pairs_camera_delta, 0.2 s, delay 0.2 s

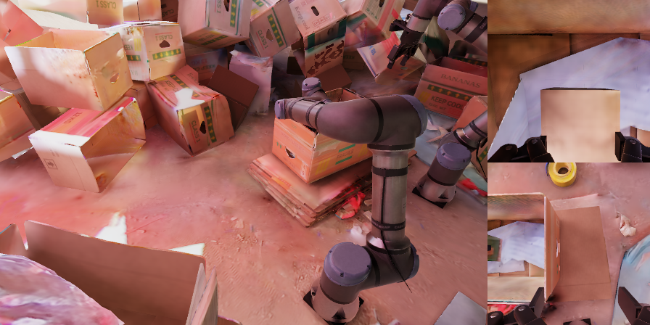R 678 -427 1307, -11 70 71, 87 -28 41, 88. L 325 -97 1389, 17 71 69, 87 -43 23, 68. Camera 940, 0 -79 -62

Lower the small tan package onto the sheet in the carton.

R: position x=+0 y=+0 z=+0 | L: position x=+2 y=+18 z=+6 rotation rx=-0.8 ry=+0.0 rz=-0.1 grip=-39
